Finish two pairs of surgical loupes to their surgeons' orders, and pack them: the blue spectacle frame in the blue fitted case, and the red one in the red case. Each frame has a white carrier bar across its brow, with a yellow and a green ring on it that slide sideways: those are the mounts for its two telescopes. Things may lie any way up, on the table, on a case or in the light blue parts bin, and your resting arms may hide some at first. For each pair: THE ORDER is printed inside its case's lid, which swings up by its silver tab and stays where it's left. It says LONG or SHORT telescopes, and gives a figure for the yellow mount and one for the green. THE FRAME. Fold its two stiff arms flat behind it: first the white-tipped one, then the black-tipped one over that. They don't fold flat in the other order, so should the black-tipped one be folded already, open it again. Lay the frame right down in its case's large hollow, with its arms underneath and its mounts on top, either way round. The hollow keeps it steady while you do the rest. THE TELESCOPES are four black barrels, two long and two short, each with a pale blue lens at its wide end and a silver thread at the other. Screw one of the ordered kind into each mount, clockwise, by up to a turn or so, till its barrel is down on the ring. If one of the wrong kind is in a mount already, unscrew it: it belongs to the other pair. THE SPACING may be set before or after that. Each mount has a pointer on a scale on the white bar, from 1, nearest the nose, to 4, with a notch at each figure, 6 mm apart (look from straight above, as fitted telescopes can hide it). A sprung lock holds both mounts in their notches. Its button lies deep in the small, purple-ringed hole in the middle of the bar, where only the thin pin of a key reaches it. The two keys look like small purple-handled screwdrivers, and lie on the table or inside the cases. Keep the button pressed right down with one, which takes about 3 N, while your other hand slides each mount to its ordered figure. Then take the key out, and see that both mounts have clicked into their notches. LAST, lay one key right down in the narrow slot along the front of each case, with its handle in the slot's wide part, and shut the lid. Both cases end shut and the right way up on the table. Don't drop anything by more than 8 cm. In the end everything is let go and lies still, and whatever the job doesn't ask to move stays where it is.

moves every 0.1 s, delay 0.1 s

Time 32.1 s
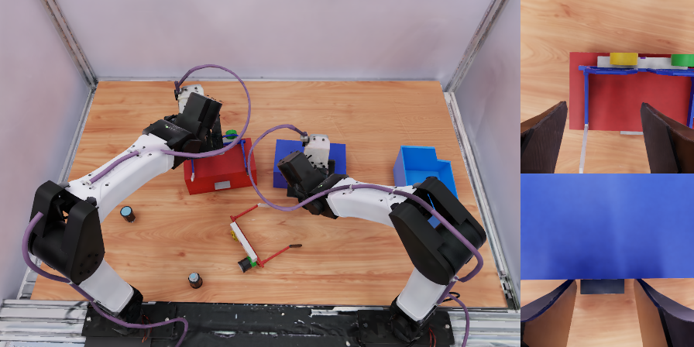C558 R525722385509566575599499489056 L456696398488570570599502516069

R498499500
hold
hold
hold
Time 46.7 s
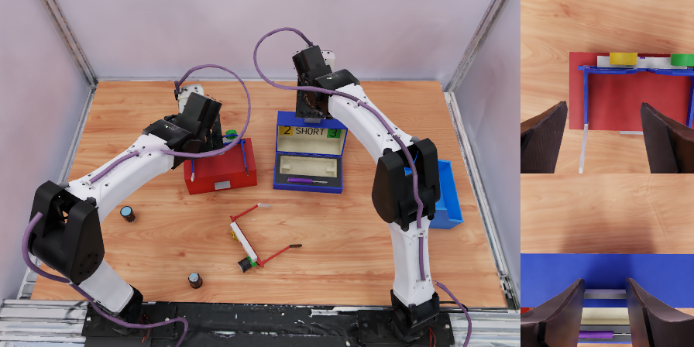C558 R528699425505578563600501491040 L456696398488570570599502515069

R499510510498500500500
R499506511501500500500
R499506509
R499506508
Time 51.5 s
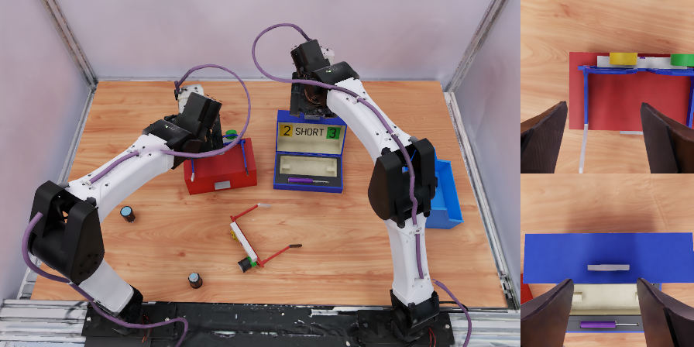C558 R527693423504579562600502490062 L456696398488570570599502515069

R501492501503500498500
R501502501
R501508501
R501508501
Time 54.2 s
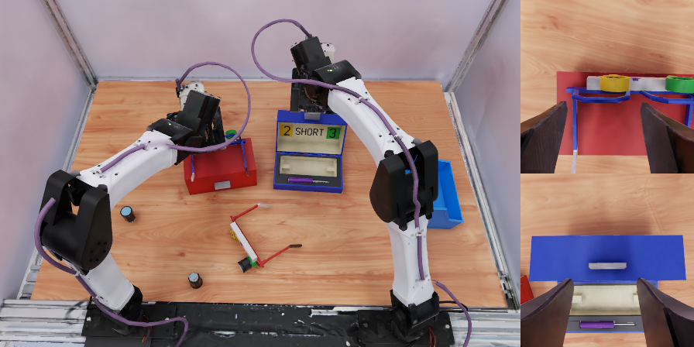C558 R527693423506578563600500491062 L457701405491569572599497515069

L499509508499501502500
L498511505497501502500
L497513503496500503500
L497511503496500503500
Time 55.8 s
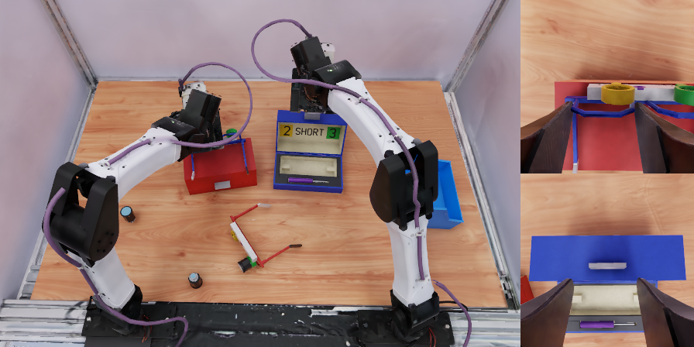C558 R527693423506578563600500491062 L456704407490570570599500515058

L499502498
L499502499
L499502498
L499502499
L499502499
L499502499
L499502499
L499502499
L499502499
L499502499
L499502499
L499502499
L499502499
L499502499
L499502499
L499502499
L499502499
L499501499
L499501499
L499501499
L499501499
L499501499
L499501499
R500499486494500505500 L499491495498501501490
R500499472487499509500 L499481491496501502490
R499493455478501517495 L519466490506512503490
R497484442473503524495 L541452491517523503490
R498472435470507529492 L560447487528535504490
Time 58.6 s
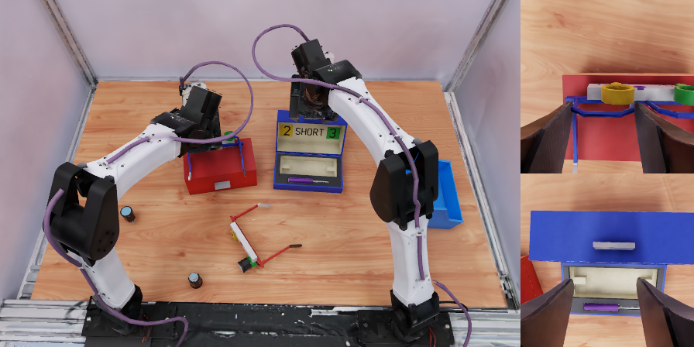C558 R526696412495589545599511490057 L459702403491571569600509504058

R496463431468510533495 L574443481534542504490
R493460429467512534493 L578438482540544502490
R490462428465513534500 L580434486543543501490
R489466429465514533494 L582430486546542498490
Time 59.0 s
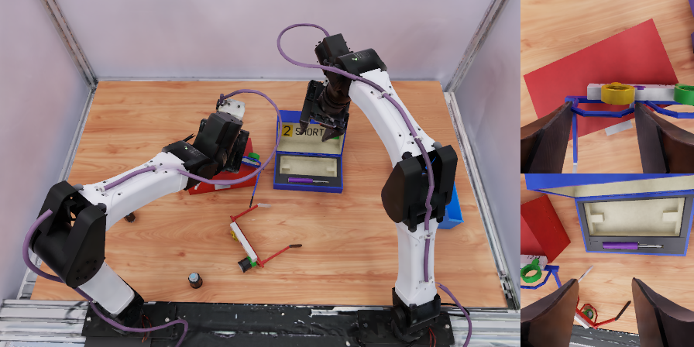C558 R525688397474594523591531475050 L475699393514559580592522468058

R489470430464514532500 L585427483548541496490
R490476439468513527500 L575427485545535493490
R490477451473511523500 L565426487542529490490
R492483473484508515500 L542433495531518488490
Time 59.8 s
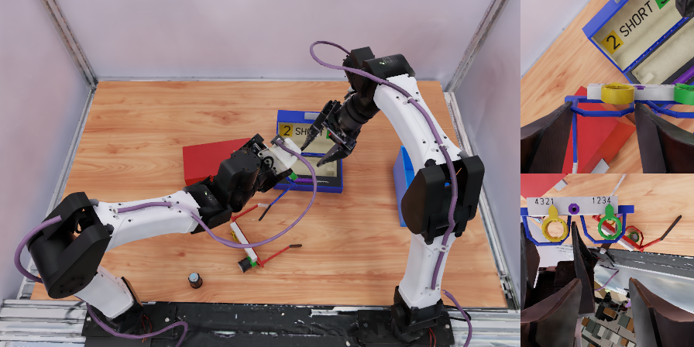C558 R521681379448585499573544448047 L498689387545530584567550446058

R500494497499502503500 L512465499508504486490
R501493497499501503500 L512465498508504485490
R501493496499501503500 L512466498508504485490
R501494496 L511467498508503486490
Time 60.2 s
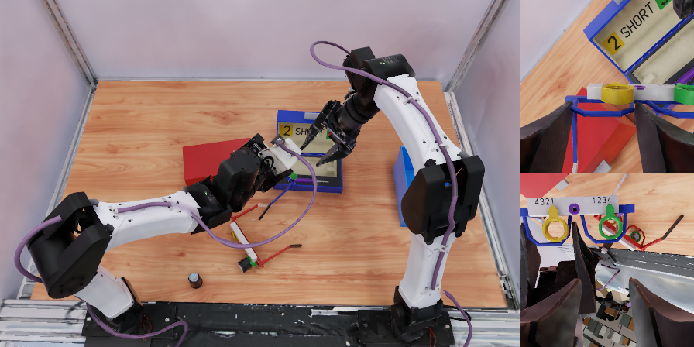C558 R521681379447585499572545447047 L498689387546528584568550446058

R501495496 L510468499507503487490
R500497497 L509470499506502488490
L506476500505502491490
L504486501503501494490
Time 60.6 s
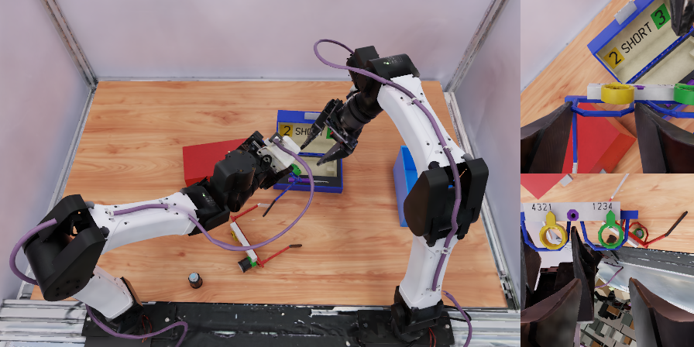C558 R521679378445584499571546447047 L500682386550520584571547447058

R500502499 L503495501501500497490
R501502499
R501502500 L500503501
L500504501
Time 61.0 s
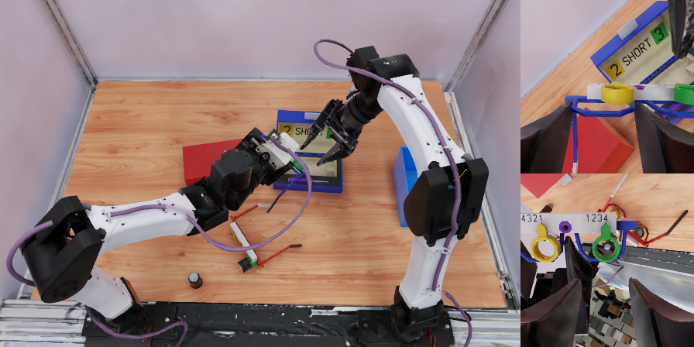C558 R521679378445584499571546447047 L500680386551516584572546448058

L499504501
R500502501 L499504501
R500502501 L499504501
L499504501
R500502501 L499504501
R500502501 L500503500
L500503500
L500503500
L500503500
L500503500
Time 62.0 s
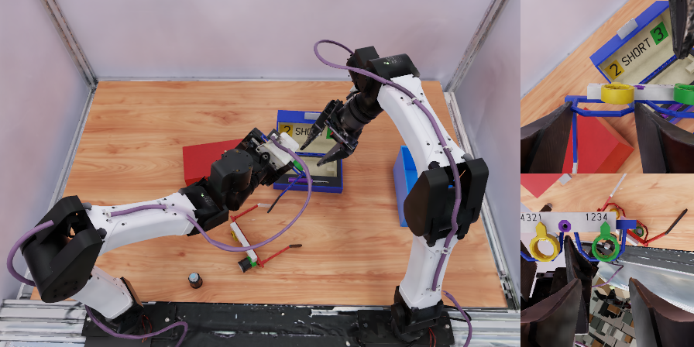C558 R521679378445584499571546447047 L501680386551517584572545447058

hold
hold
hold
hold
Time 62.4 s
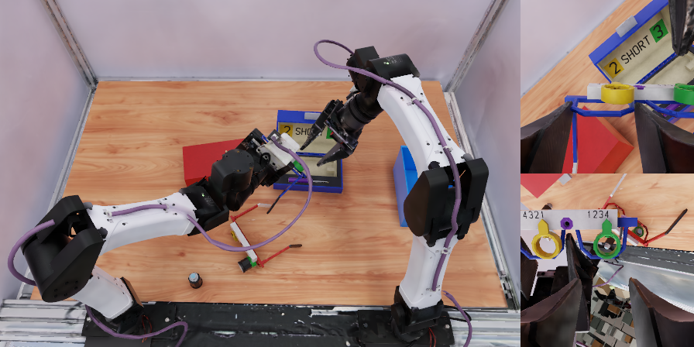C558 R521679378445584499571546447047 L500681386551518584572546447058

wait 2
R496507505503500500500
R492512508506500500500
R490516508506500500500
R489514508507501500500
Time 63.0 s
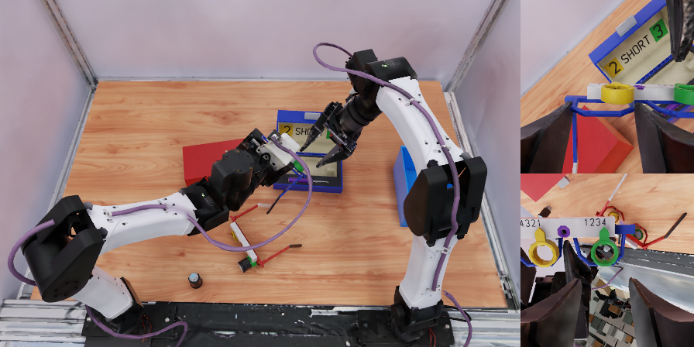C558 R521684379446584499571545445047 L500681386551518584571546447058

R490504502505500500500
R492497496503499500500
R491495498505499501500
R489498501507500501500
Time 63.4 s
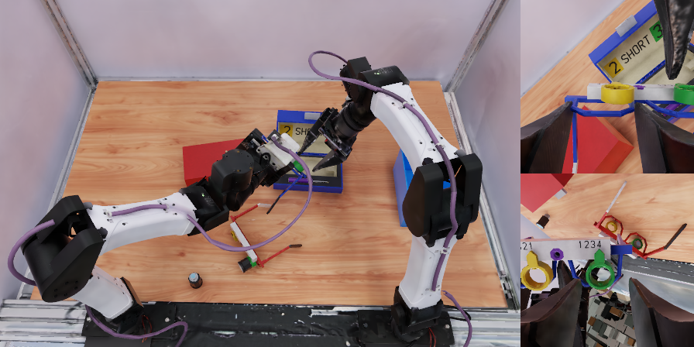C558 R520687379446584499571545445047 L500681386551518584571546447058

R488501503509500502500
R489496503509500502500
R489492503509499502500
R490490503508499502500
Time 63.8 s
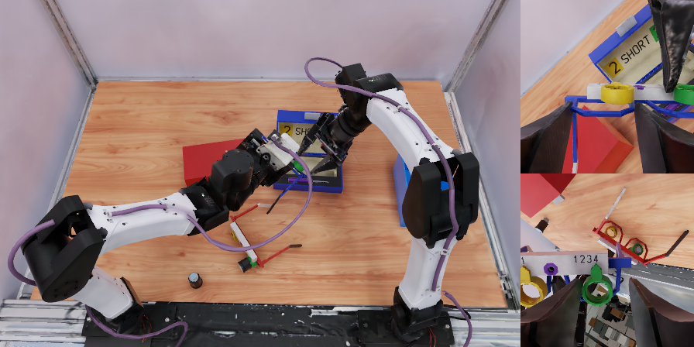C558 R518691380446584501570546445047 L500681386551518584571546447058

R490491500507499502500
R492493496504498501500
R493493493502498500500
R494493491501498500500
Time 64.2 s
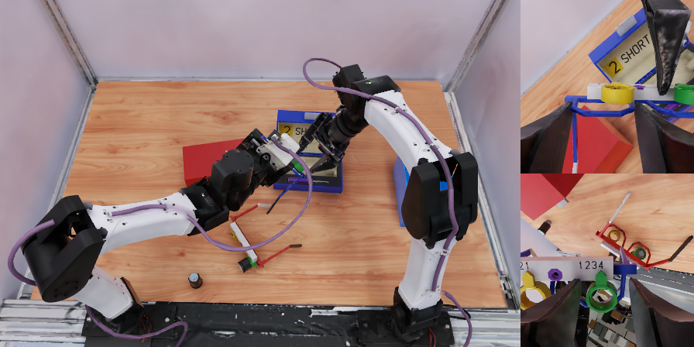C558 R517692380446584501570546445047 L500681386551518584571546447058

R494493492
R495493493
R496492493
R497492494
R496492493
R497493494
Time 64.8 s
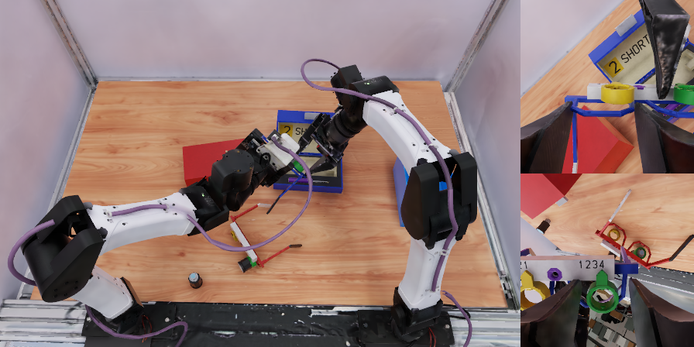C558 R515692379446584500571546446047 L500681386551518584571546447058

R498493495
R500494498
R501497500
hold
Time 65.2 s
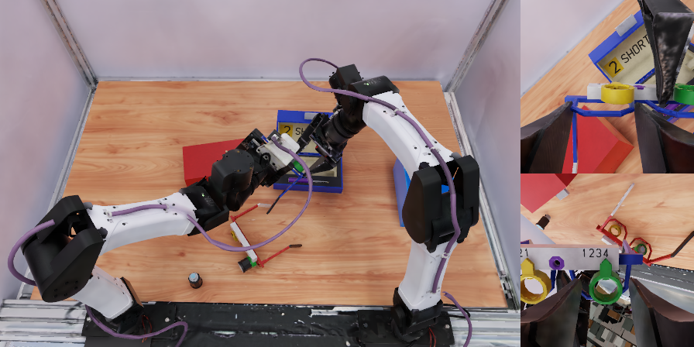C558 R515690378445584501571547447047 L500681386551518584571546447058

hold
hold
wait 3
R500501501500500500471
R500501501500500500471
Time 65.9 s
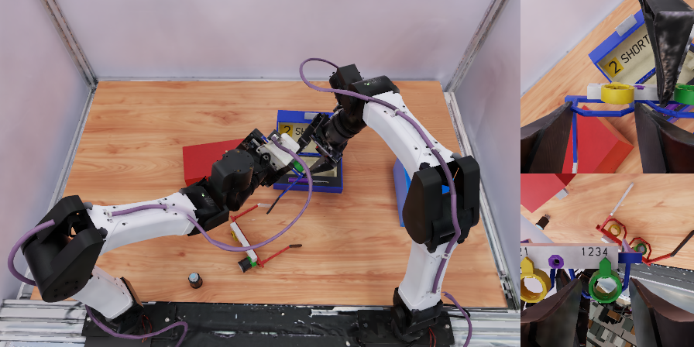C558 R515690378445584501571547447039 L500681386551518584571546447058

R500501501500500500479
R500501501500500500490
R500501501500500500489
R500501501500500500489
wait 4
L500499500500500500514
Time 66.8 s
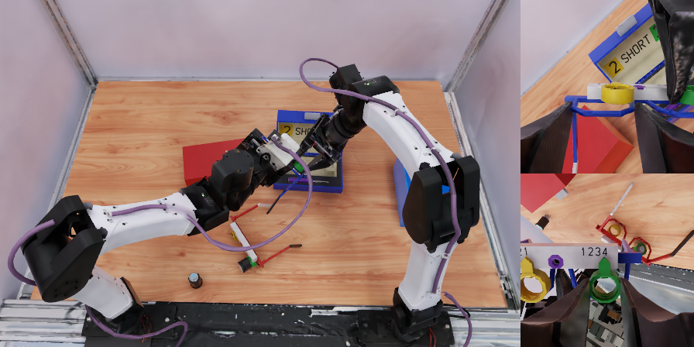C558 R515690378446584501571547447029 L500681386551518584571546447058

L500499500500500500511
L500499500500500500509
hold
L500502500
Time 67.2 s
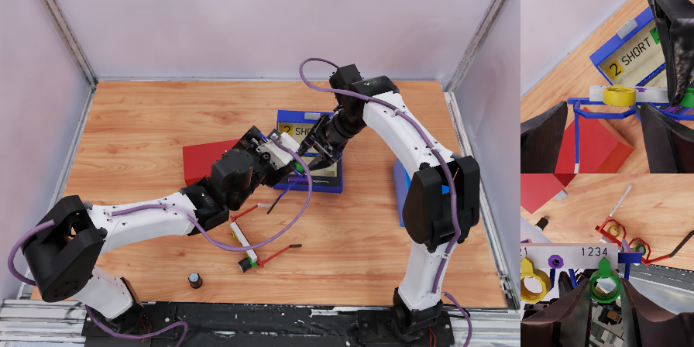C558 R515690378446584501571546447029 L501680387551517584572545447068

L499503499
L491504490498499503500
L482507480497498505500
L477505471497498505500
L472506466498498504500
L479508468494503497490
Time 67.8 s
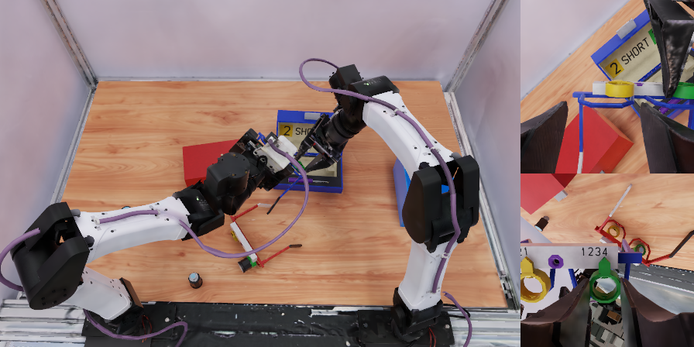C558 R515691378446584501571546447029 L498676380552515584572546448068

L488510471490508491490
R498493503506495504490 L493510466484515481473
R497487505512490508490 L496508458479520474479
R498479503521481511490 L496505451474526469465
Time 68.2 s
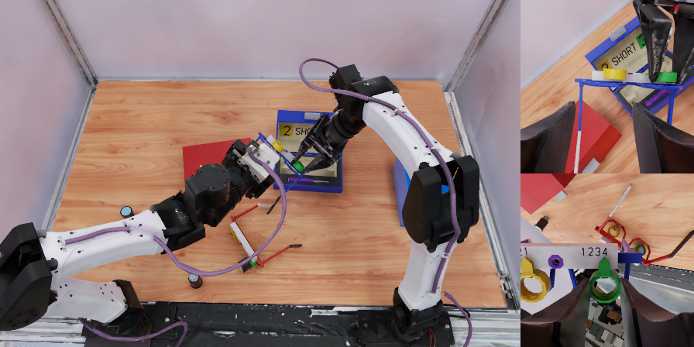C558 R515690378445584501571548449029 L495672372562511578573530438039

R499471499528473514490 L499500448471529467479
R502465495535468515490 L502496449470534467475
R504460492540465515490 L505496448470538468489
R504457490543464515490 L505502451468541472485
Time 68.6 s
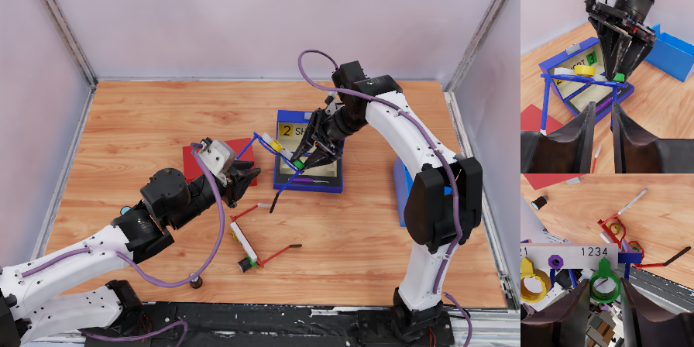C558 R515685378436576505574564479029 L492665361580499559559492420006

R503459489544464514490 L505502452467544475494
R503462490545465513490 L503502453466546481500
R503465490545466513490 L501502454466548485500
R504465491547467512490 L500504457469544492500
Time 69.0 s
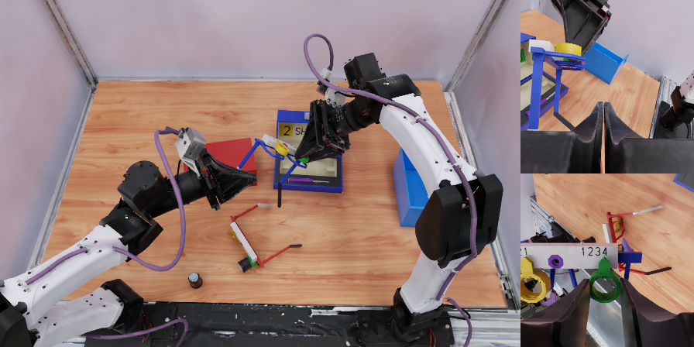C558 R516675375424565510564569533029 L492662352596490526519454413000

R503463491548468512490 L499504461474540496500
R503463491549469512490 L498504470480527499500
R502463492549470511490 L498503482486516501500
R502468492543474510490 L497502490491507501500
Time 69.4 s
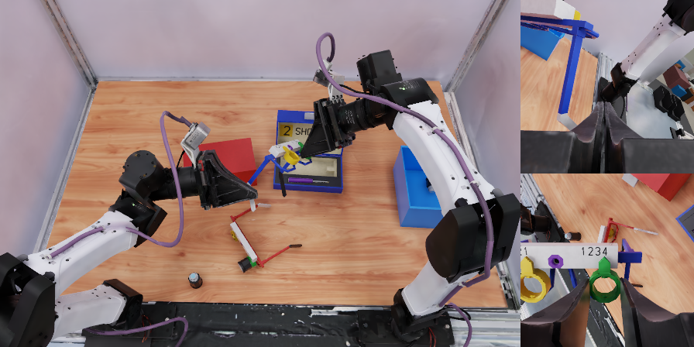C558 R517668373417555512547555569029 L492663346599490504497438421000

R502473493537479508490 L498502496494503501500
R503484494524486505490 L498504499495501501500
R504493494514492502490 L498504500496501501500
R503496496508495501490 L498504501497501501500
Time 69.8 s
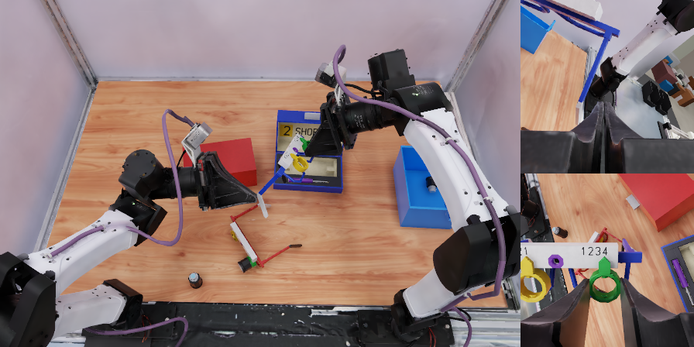C558 R518663372413549513533537587029 L492663344599490501495437423000

R502497496505497501490 L498504501497500501500
R502496495504498502490 L499505501497500501500
R502496495503498502490 L500505501
R502495495503498502490 L500504500
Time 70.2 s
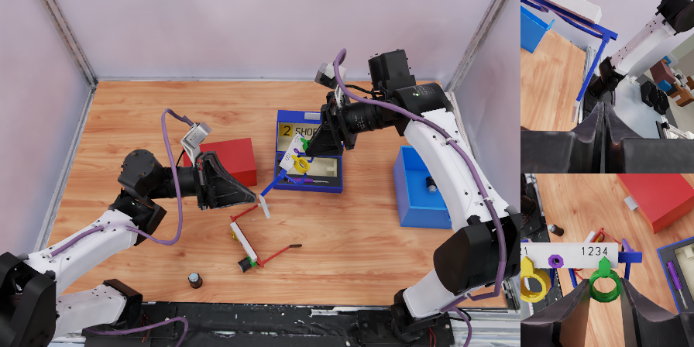C558 R518664372414549512532536588029 L492663345599490501494435424000

R502493496503498502490 L500504500
R501493496503498502490 L500503500
R500495496 L500503500
R500497496 L500503500
